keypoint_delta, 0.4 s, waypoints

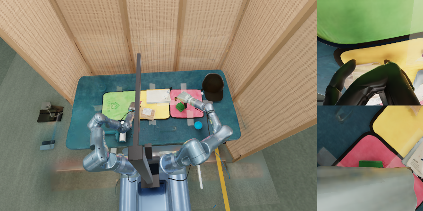R 175 1177 666, -20 96 -19, -69 0 73, 89, tips -17 80 132, -25 154 137, -35 86 99, -47 84 79, -64 80 72. L -173 1244 628, 45 89 -9, 20 0 98, 44, tips 30 92 115, 50 131 130, 46 83 83, 57 81 65, 70 83 52. Camera 1265, 0 87 49, 100 0 0

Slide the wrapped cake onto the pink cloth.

R500500500497500503503500497t500500500i500500500 L513500495501499497505499506t500500500i500500500
